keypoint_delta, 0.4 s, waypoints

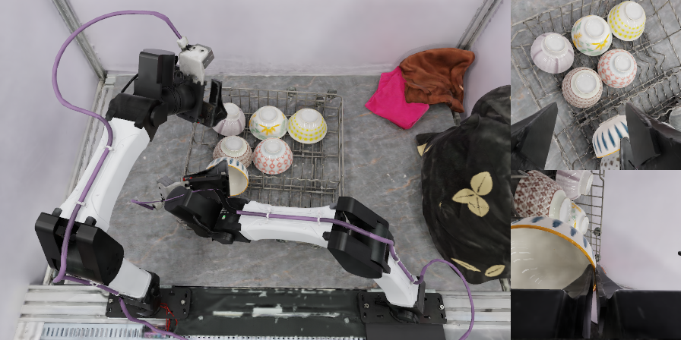R -95 790 441, -11 33 94, -1 -94 33, 4. L -117 691 541, 52 58 63, 83 -16 -54, 73. Camera 978, -2 88 48, 100 2 0

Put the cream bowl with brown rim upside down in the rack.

R593462486434423503434429488 L529493500537466442558527452
